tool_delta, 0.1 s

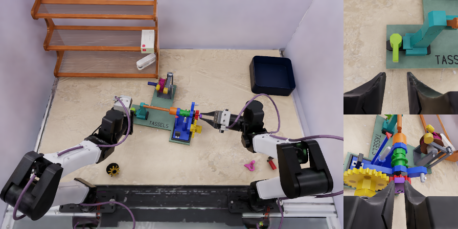R 129 831 450, -95 14 27, 17 -52 84, 13. L -168 893 467, 18 50 84, 98 -1 -21, 32. Camera 966, 1 88 48, 100 -1 0

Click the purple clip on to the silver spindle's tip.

R502498504500499498487 L500500500500500500501
